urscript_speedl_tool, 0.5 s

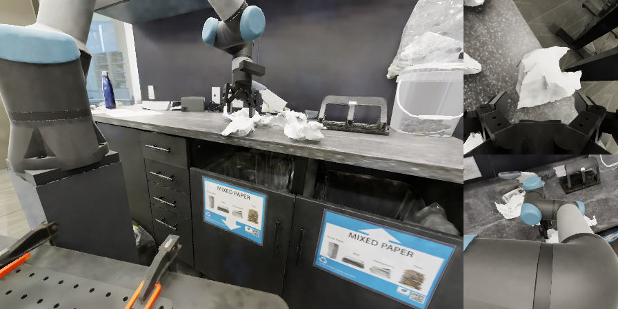R 35 82 706, -2 94 -34, -87 -18 -45, 85. Camera 150, 1 32 95, 100 -2 0

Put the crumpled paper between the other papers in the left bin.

speedl(in_tool([0.000, 0.000, 0.043, 0.00, 0.00, 0.00]), a=5)
rq_move(1)
